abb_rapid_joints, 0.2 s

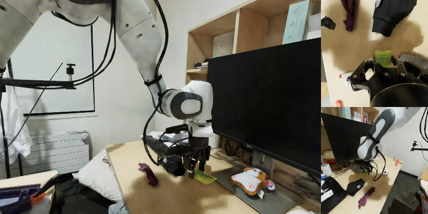R joints 0 33 -1 -112 1 147 75, 618 -14 52, 1 0 -100, 97 24 1, 59. Camera 241 -441 387, 45 88 -15, 89 -45 2
MoveAbsJ [-0.1,33.2,-1.2,-112.3,1.0,146.7,75.2], vmax, fine, tool0;
g_MoveTo 58.7;

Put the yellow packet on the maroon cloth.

MoveAbsJ [0.1,32.8,-1.4,-111.6,1.0,144.9,75.7], vmax, fine, tool0;
g_MoveTo 19.0;
